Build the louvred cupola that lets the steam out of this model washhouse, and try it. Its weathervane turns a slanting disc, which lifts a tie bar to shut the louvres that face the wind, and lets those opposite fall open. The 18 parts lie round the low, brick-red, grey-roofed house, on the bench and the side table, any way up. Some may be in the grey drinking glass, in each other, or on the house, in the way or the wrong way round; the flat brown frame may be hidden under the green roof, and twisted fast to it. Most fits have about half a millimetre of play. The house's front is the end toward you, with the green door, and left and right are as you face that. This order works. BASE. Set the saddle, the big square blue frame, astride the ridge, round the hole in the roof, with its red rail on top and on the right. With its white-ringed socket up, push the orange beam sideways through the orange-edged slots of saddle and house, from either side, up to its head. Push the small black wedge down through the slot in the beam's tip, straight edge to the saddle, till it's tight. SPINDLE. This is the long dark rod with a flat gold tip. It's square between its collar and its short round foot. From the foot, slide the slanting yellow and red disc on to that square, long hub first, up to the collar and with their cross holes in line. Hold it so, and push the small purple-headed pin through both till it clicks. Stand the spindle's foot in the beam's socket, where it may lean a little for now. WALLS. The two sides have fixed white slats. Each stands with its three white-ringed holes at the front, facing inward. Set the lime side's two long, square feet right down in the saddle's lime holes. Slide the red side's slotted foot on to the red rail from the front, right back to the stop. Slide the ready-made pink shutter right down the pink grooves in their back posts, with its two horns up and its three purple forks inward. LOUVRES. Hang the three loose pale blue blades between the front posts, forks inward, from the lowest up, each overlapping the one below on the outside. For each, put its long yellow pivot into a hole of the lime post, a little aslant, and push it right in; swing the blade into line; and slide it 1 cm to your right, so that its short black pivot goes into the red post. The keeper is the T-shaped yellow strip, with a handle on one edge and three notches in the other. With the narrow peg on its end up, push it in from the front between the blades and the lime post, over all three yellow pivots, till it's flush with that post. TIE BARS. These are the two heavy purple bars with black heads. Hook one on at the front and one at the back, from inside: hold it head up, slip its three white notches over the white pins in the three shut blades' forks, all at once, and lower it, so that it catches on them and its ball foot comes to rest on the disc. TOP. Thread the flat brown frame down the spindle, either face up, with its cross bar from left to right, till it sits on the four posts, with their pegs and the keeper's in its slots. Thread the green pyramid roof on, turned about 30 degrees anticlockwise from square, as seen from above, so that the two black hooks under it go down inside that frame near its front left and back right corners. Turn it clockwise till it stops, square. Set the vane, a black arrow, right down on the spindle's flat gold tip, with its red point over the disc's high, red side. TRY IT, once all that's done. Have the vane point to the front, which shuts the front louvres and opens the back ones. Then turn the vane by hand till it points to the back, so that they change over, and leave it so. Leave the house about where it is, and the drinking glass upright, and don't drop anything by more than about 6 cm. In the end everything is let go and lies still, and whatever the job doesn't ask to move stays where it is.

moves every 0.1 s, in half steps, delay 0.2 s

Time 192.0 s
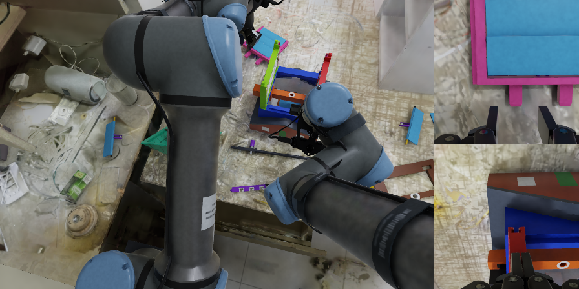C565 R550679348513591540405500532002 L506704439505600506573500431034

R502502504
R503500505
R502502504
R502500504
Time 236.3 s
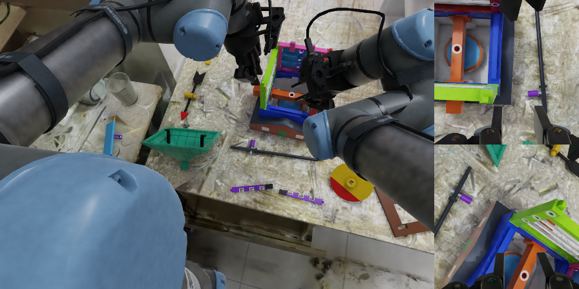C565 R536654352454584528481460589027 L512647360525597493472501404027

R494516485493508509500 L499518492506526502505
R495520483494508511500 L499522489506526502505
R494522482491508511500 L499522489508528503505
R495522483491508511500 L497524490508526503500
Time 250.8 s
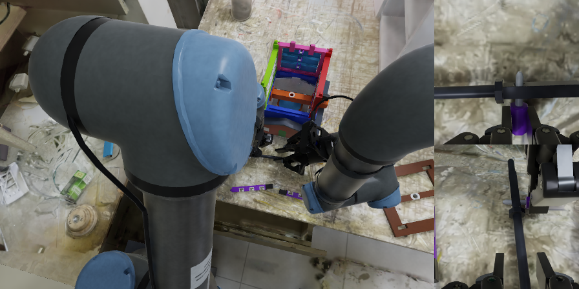C565 R525710332426565515521501598027 L506715342501600500402501520013

R486510502
R489508501
R490508503
R489508501497498500500
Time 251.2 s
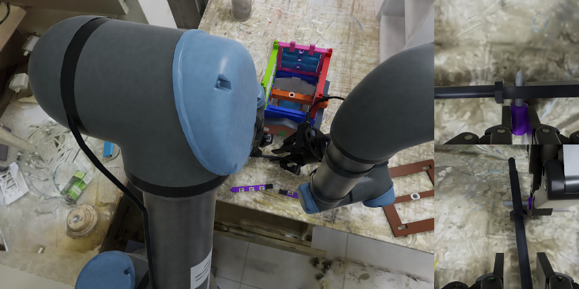C565 R522712332425565514521503598027 L506715342501600500402501520013

R489508501
R489506501
R490506503
R493506502
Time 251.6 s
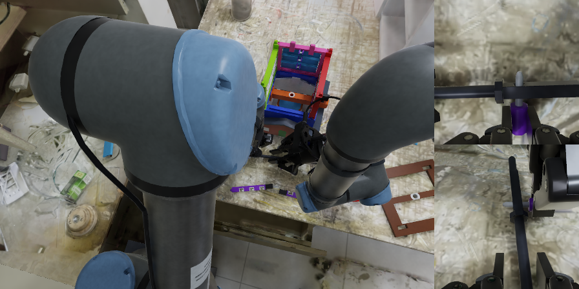C565 R521714332425565513520504598027 L506715342501600500402501520013

R493506502
R493504499
R492504501
R494504501
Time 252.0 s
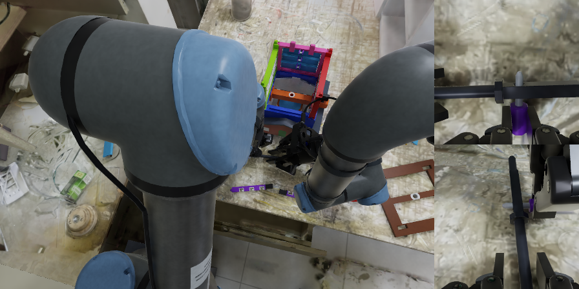C565 R520715333425565513520504598027 L506715342501600500402501520013

R494504501
R494502501
R494502501498500499500
R494504501
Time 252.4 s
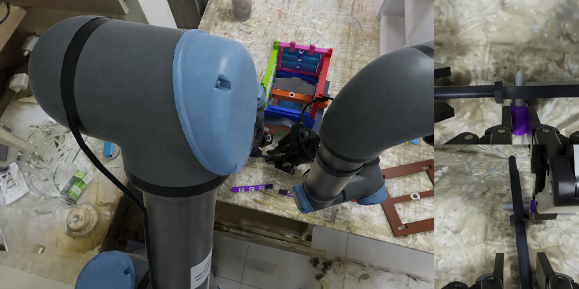C565 R519715333425565513520504598027 L506715342501600500402501520013

R494504501
R493502502
R494502501
R494502501
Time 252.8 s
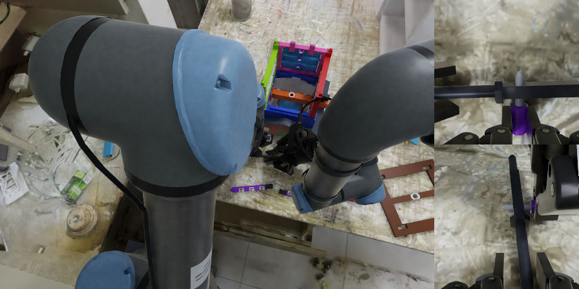C565 R518716333426566513521505598027 L506715342501600500402501520013

R497502500
hold
R497500500500500500493
R497500500500500500493
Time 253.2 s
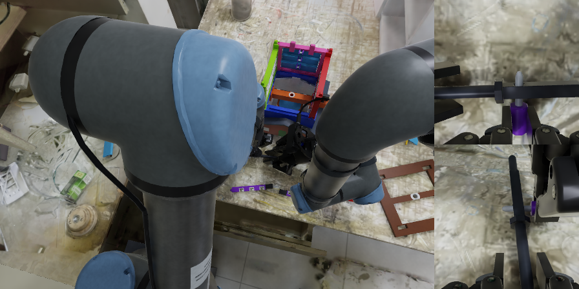C565 R518717333426566512521505598027 L506715342501600500402501520013

R499500502500500500473
R500500500500500500480
R500500500500500500481
R500500500499500502490
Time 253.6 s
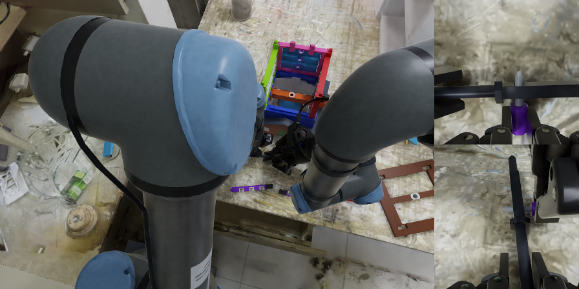C565 R517716333426566513521505598010 L506715342501600500402501520013

R500500500500500500490
R500500500500500500490
hold
hold
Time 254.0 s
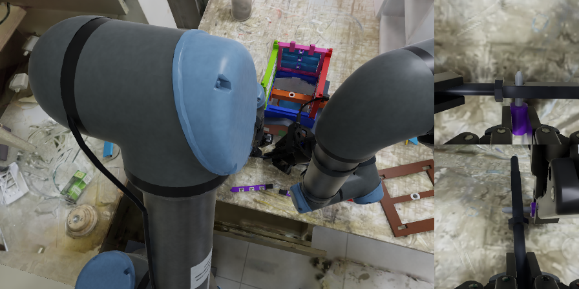C565 R517717333426566513521505598010 L506715342501600500402501520013

hold
L502500504
L503500510
L503500512
L503502512
L503502510
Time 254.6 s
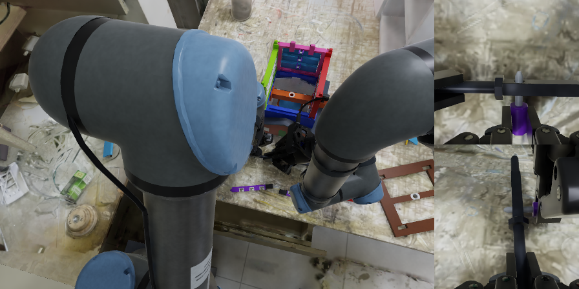C565 R517716333426566513521505598010 L506715343501600500402500520013

L503502510
L501502508
L501502508
L502502507
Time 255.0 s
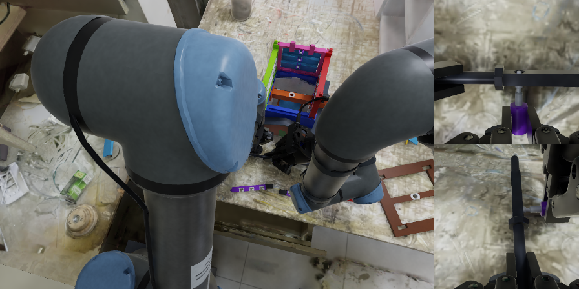C565 R517716333426566513521505598010 L507715345501600501402500520013

L501504506
L501504506
L501502506
L501502506
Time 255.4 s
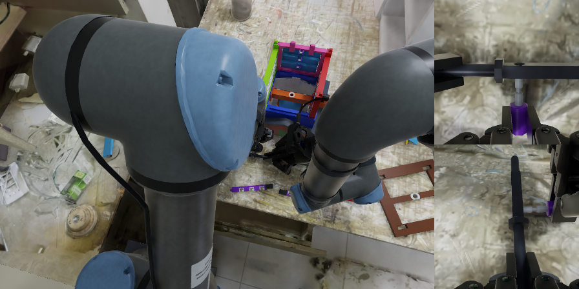C565 R517717333426566513521505598010 L507715346501600501402500520013

L501502506
L501504506
L502504504
L500504503
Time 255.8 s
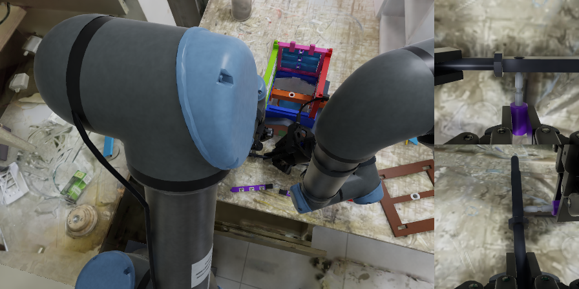C565 R517717333426566512521505598010 L507715348501600501402500520013

L500502503
L500502503
hold
L500504500
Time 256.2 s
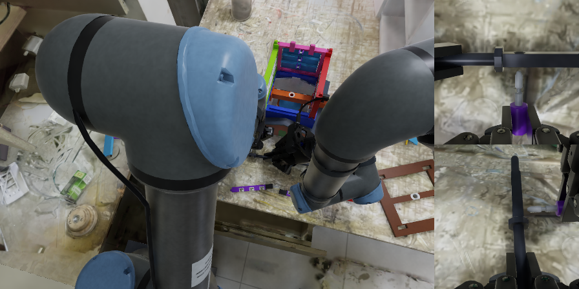C565 R517717333426566512521505598010 L508715348501600501402500520013

L498504499
L498504499
hold
hold
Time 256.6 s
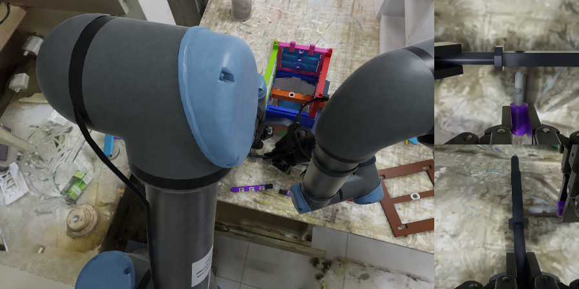C565 R517716333426566512521505598010 L507715348501600500402500520013

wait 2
R503488500
R504478498
R506474499
R508476499 L500498500
R511472499 L500494500
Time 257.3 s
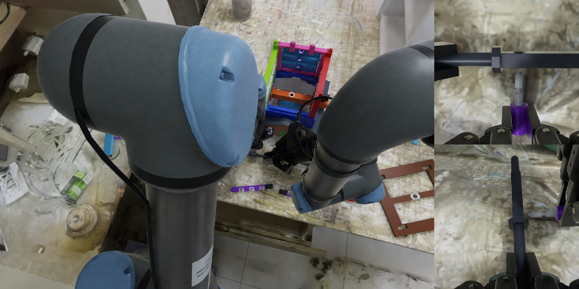C565 R518714333426566512520505598010 L507716348501600500402501520013

R511468499 L500492500
R511468499 L499488502
R507478501 L499492502
R511480499 L499492502
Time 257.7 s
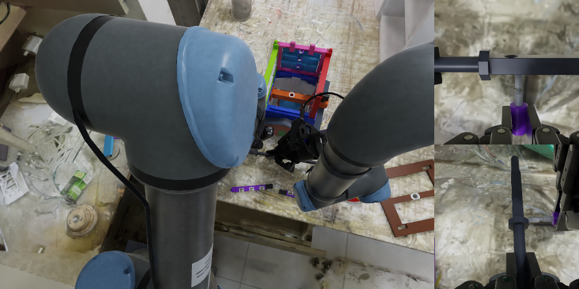C565 R519708333426566512520505598010 L507715348501600500402500520013

R514478498 L500492500
R518472499 L500490500
R518470499 L500488500
R518472499 L500490500
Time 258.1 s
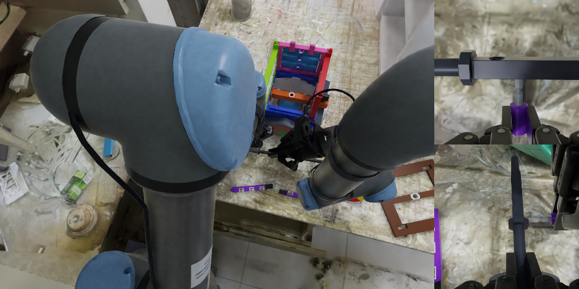C565 R521704332426566512520505598010 L507714348501600500402501520013

R518472499 L500490500
R516478500 L500492500
R518478499 L500490500
R522480497 L500490500
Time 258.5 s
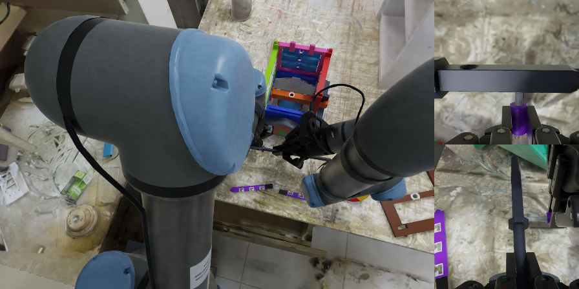C565 R524699332426566512520505598010 L507712348501600500402501520013

R527478498 L499490502
R525480497 L497490500
R525478497 L498490499
R527478496 L500490500
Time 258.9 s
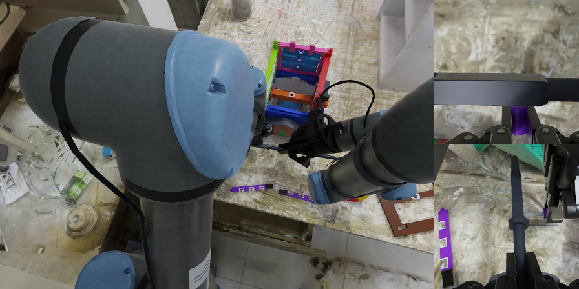C565 R528695331426566512520505598010 L507711348501600500402501520013

R528478497 L500492500
R520484498 L500494500
R521488499 L500492500
R524490496 L501492498
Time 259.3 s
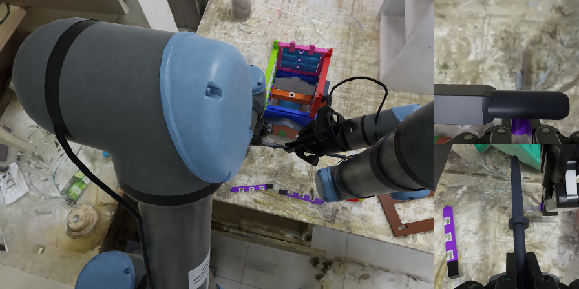C565 R533692331426566512520505598010 L507710348501600500402501520013

R532488495 L501492498500498500490
R532488495 L501494498
R532488495 L501492498500496500490
R532488495 L501492498
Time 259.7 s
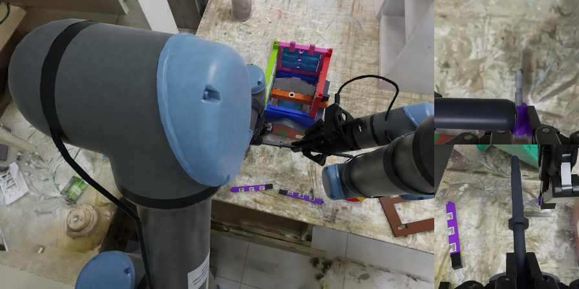C565 R537690330426566512520505598010 L507709348500600500402500519013

R531488494 L502492497
R527490496 L502494497
R527488496 L504496495502494501490
R528486497500504500490 L505498494502490501490
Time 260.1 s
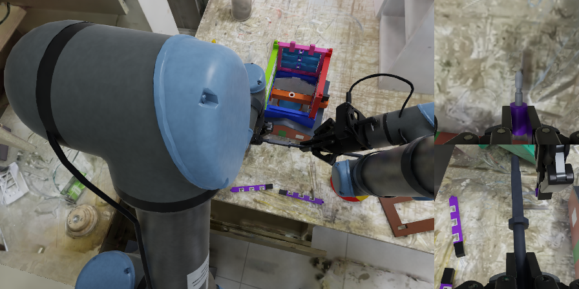C565 R542688329426566512520505598010 L507708348501600500402501518013

R531484497 L506498492502488501490
R529484495500504503490 L505498491502490501490
R529484495500504503490 L505498491503490500490
R529484495 L505498494503490500490
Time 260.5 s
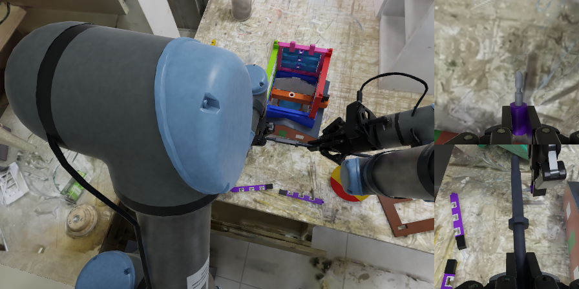C565 R547685328426565514522505597010 L508708347500600501401500512013

R527486496 L505498494503492500490
R524482499499506502490 L506498492502490501490
R522478502500512503490 L507500491502488501490
R522474502499516504490 L509500489502484501490
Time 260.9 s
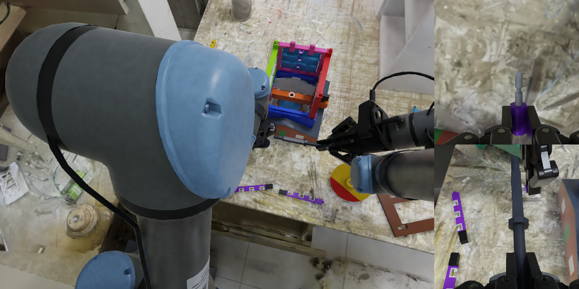C565 R552682327425565515524505597010 L509708346500600502400500506013

R521474499501514506490 L509500489502484501490
R523474500501514506490 L507502488502484501490
R518482499500510503490 L506502492502488501490
R516480500500512503490 L506502489503488500490
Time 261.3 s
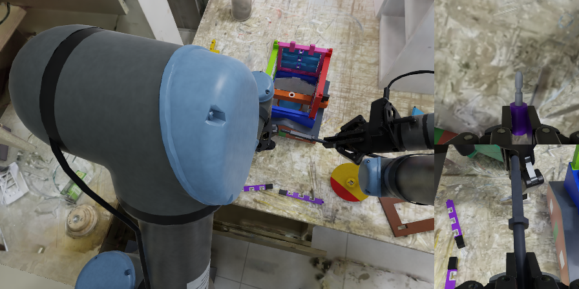C565 R556678327425562522533506594010 L510708344499600503400499495013

R516478500499514504490 L507502488502488501490
R520472501501516506490 L508504486502484501490
R522472502499516504490 L509502489503484502490
R520472501501516506490 L507504488504484501490
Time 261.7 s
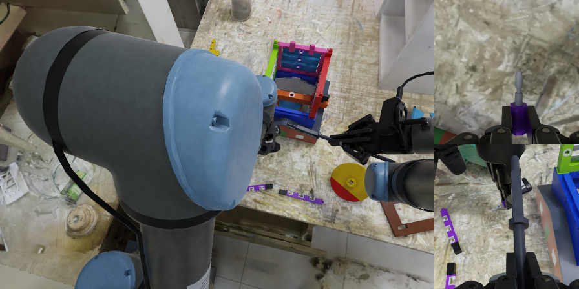C565 R559674327425560528540507591010 L511709342498600504401499487013

R514480501499512504490 L506502489502490501490
R514480501500512503490 L505504491500488500490
R516478502500512503490 L506502489502486501490
R520472501501516506490 L507504488502484501490
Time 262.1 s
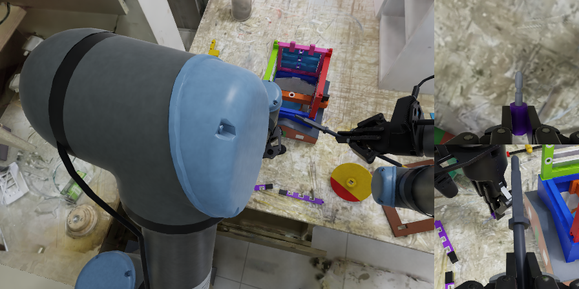C565 R561669328426558534547508588010 L512709341497600505402498479013

R520474501501516506490 L508504486502484501490
R520472501499516504490 L507504488502484501490
R514482501500512503490 L505502491502488501490
R516480500499512504490 L506502489502490501490
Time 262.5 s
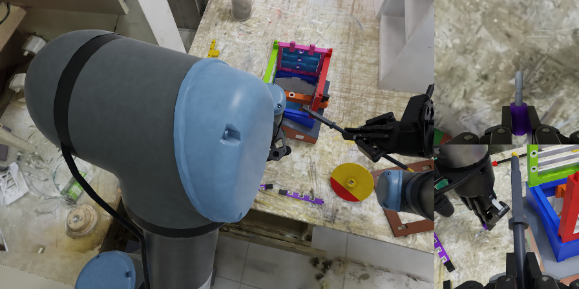C565 R564664328428556542555510583010 L514710339496600506405498468013

R516480500499514504490 L506504489502488501490
R520472501499516504490 L508504486502484501490
R520474501499516504490 L507504488502484501490
R523472500501516506490 L508504486502484501490
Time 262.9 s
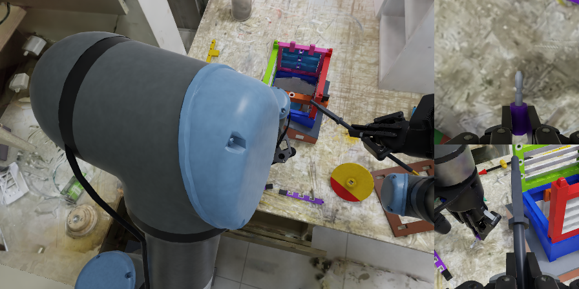C565 R567660328430554547562512578010 L515710337495600506408498461013

R516482500500512503490 L506504489502488501490
R514482501500512503490 L507504488503484502490
R514480501500512503490 L510504485504480501490
R517474501501514506490 L511504480504476501490
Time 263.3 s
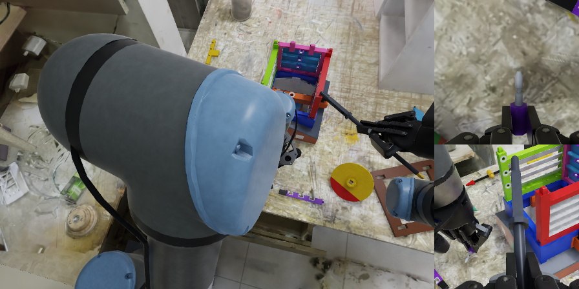C565 R570656328433552553568513572010 L516711335494600507412498453013

R516482500500510503490 L507504485502482501490
R510492500499506502490 L510504485502482501490
R504498501 L511506483502478501490
L512504482503476502490
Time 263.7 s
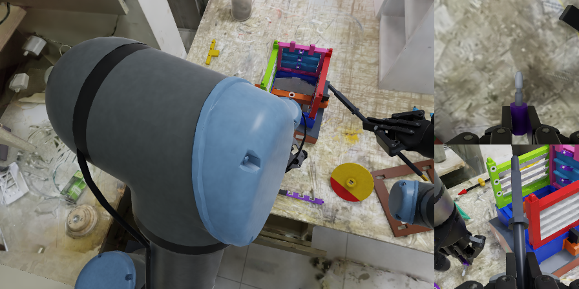C565 R572653328436551557572514568010 L518711333492599508419499441013

L508504486503482502490
L507504488502484501490
L507504488503484500490
L508504486502482501490
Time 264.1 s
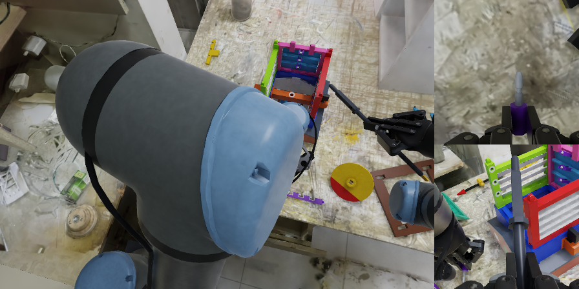C565 R572653328436551557572515568010 L520712330491599509427499431013

L507504488502486501490
L506504489502486501490
L503502492502492501490
L503504492502492501490
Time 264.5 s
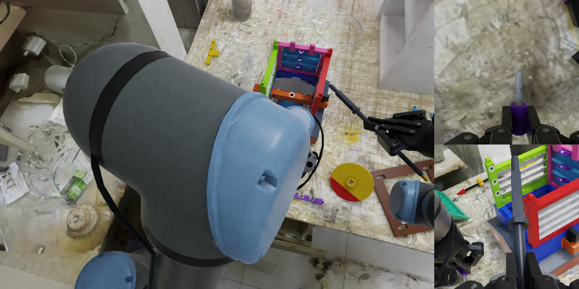C565 R572653328436551557572515568010 L521713328489599509435500424013

L502506494
L504506495500492500490
L505504497502494501490
L504504495502494501490
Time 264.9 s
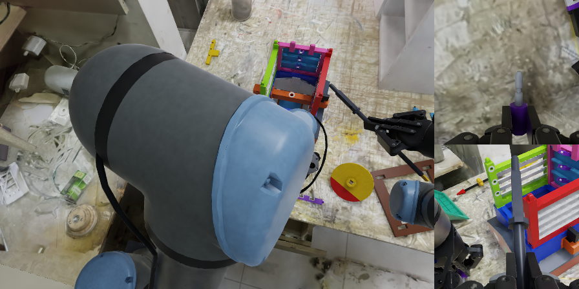C565 R572653328436551557572515568010 L522714327489599509438500422013

L502506494502496501490
L502504497
L501506496500496500490
L502504497
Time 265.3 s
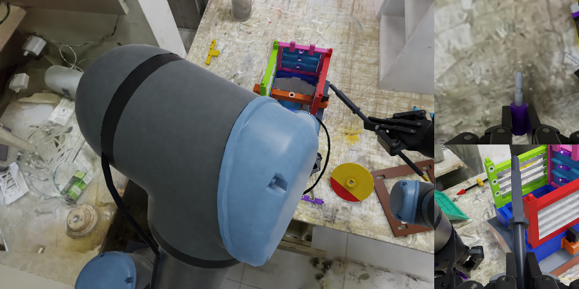C565 R572653328436551557572515568010 L522715327488599509441500420013

L501506498
L501504498
L501506498
L501506498
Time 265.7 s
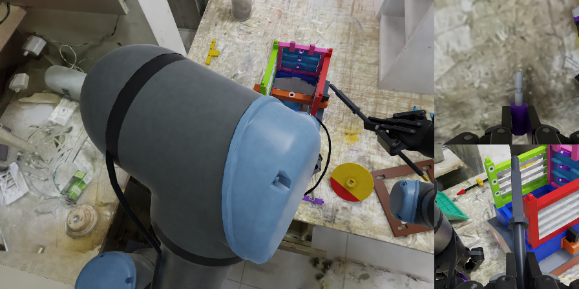C565 R572653328436551557572515568010 L523715326488599509441500419013

L501506498
L500506500
L501504498
hold
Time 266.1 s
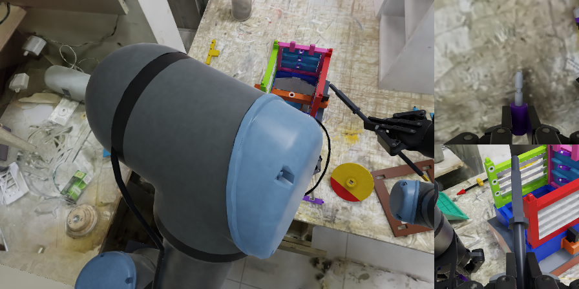C565 R572653328436551557572515568010 L523716326488599509441500419013

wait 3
L500502500
L500504500
L500506500
L500506500
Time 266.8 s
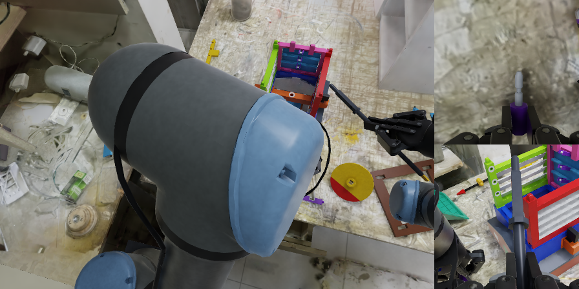C565 R572653328436551557572515568010 L523717326488599509441500419013

L500506500
L502506501
L502504501
hold
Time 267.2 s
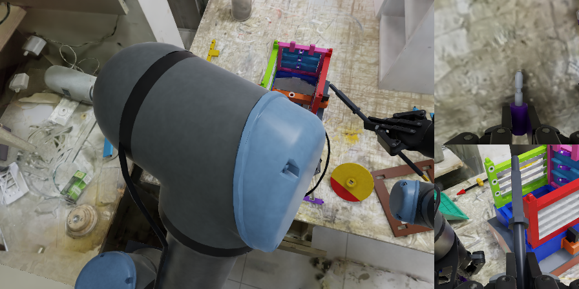C565 R572653328436551557572515568010 L523718326488599509441500419013

hold
hold
hold
L500500500500500500514
L500500500500500500510
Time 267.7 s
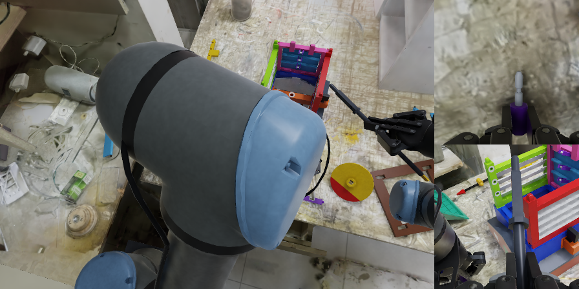C565 R572653328436551557572515568010 L523718326488599509441500419013

L500500500500500500510
L500500500500500500505
hold
hold
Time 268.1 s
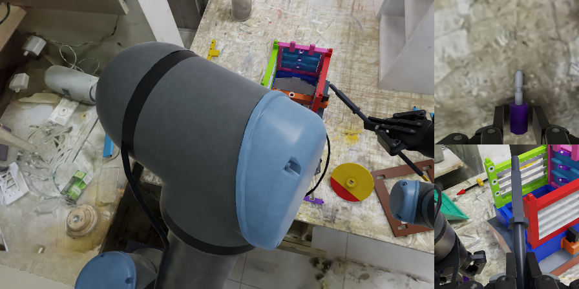C565 R572653328436551557572515568010 L523718326488599509441500419023

hold
L501488498
L502478497
L505462497
L507458495
L513460493504510501500
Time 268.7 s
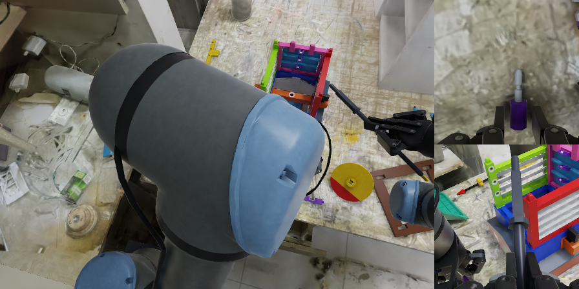C565 R572653328436551557572515568010 L523715326488599509441500419024

L520470491509520502500
L526482487512528502500
L528488487513530500500
L524492489510526500500
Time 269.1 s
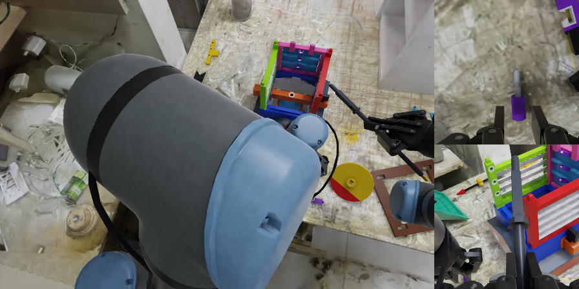C565 R572653328436551557572515568010 L527710324488598514434503425024

L523494487512528502505
L523496487512528502500
L523496487512526502500
L523496487509526502500
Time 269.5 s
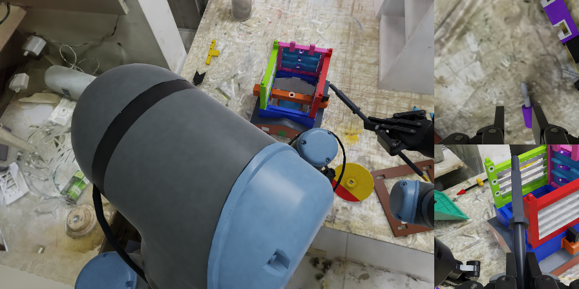C565 R572653328436551557572515568010 L532708322492597524421508439028

L524496486512528502500
L523496487510528500500
L523496487512526502500
L524496489510528503500
